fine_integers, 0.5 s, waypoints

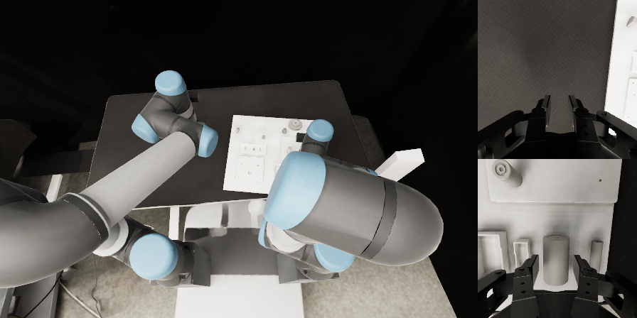R 323 -246 43, 0 0 -100, -14 -99 0, 42. L 429 179 181, 9 -1 -100, -9 -100 0, 23. Camera -96 3 949, 47 0 -88, -4 -100 -2
32310,-24584,4331,-31326,2148,33,4174,42870,17880,18065,31344,-1424,1343,2267

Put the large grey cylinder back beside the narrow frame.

32349,-24563,6662,-31326,2148,33,4171,42874,17886,18073,31330,-1424,1368,2261
